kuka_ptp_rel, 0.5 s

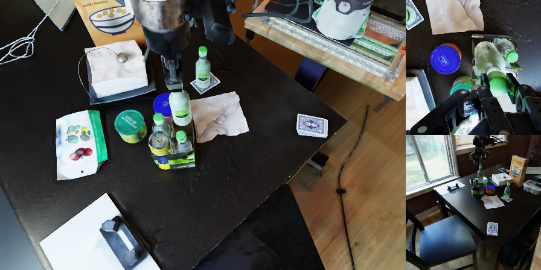R joints -10 25 -6 -93 2 117 31, 646 -174 301, -2 0 -100, 72 69 -2, 26. Camera 892 80 731, -37 -28 -89, -60 80 0

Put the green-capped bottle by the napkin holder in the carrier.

PTP_REL {A1 0.05, A2 1.35, A3 -0.09, A4 1.60, A5 -0.29, A6 -1.58, A7 0.07}
GRIP(0.1)
